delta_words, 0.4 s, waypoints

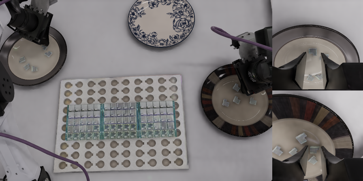R 265 827 323, -11 94 32, 92 -2 39, 26. L -365 808 501, 20 93 32, 88 -2 -48, 28. Camera 854, -7 93 36, 100 8 0

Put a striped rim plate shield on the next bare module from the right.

R left 1 up 19 away 7 tipaway 4 ccw 1 close 1 L open 1
